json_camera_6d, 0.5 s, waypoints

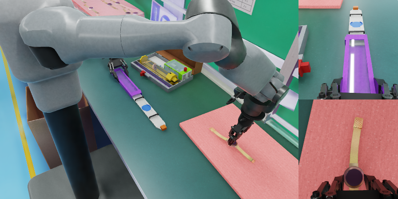R 324 162 955, -9 69 72, 75 -43 51, 38. L -137 -107 1312, 42 89 -19, -86 33 -38, 56. Camera 793, 0 -76 -66
{"right": {"position": [0.324, 0.162, 0.955], "rotation": [-0.657, -0.587, 0.474, 0.749, -0.430, 0.505], "gripper": 0.038}, "left": {"position": [-0.137, -0.107, 1.312], "rotation": [0.273, -0.328, -0.904, -0.864, 0.330, -0.380], "gripper": 0.056}}

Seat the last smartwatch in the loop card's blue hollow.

{"right": {"position": [0.309, 0.082, 0.902], "rotation": [-0.655, -0.589, 0.474, 0.750, -0.432, 0.500], "gripper": 0.027}, "left": {"position": [-0.138, -0.108, 1.311], "rotation": [0.283, -0.331, -0.900, -0.862, 0.325, -0.390], "gripper": 0.041}}
